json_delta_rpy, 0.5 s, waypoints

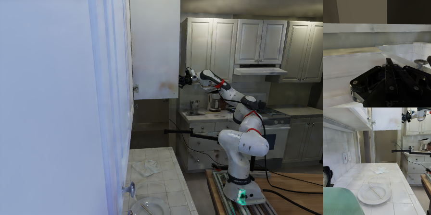R 366 -626 595, 97 7 -23, -23 -1 -97, 0. Camera 411 880 770, 3 -97 -25, -100 -3 0

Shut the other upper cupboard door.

{"arm": {"position": {"x": -16.4, "y": 84.3, "z": -5.1}, "rotation": {"roll": -0.1, "pitch": 1.8, "yaw": -0.5}}}
